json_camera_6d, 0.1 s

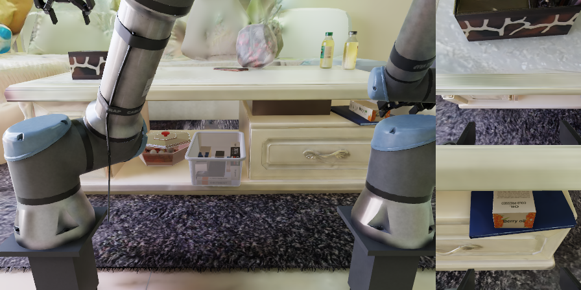R 539 -92 932, 1 45 89, 100 -1 -1, 88. L -409 -341 861, -2 67 74, 100 2 1, 88. Camera 277, -1 -94 -33
{"right": {"position": [0.539, -0.092, 0.932], "rotation": [0.000, -0.892, 0.452, 1.000, -0.006, -0.012], "gripper": 0.088}, "left": {"position": [-0.409, -0.341, 0.861], "rotation": [0.004, -0.740, 0.672, 1.000, 0.017, 0.013], "gripper": 0.088}}

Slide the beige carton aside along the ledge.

{"right": {"position": [0.541, -0.100, 0.946], "rotation": [0.001, -0.911, 0.413, 1.000, -0.005, -0.013], "gripper": 0.088}, "left": {"position": [-0.409, -0.341, 0.861], "rotation": [0.004, -0.740, 0.672, 1.000, 0.017, 0.013], "gripper": 0.088}}
